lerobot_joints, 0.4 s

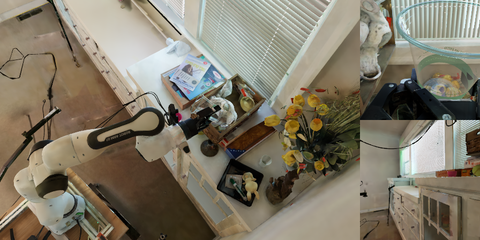R joints -27 8 1 -84 112 171 -21, 704 -389 352, 96 -29 -1, 1 -1 100, 66. Camera 239 -595 1245, 34 29 -89, 66 -75 0
{"j1.pos": -27.2, "j2.pos": 8.5, "j3.pos": 1.4, "j4.pos": -83.8, "j5.pos": 111.8, "j6.pos": 170.7, "j7.pos": -21.3, "grip.pos": 75}

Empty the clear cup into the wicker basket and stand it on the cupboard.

{"j1.pos": -23.7, "j2.pos": 6.0, "j3.pos": 4.3, "j4.pos": -89.0, "j5.pos": 89.3, "j6.pos": 176.4, "j7.pos": 15.0, "grip.pos": 75}
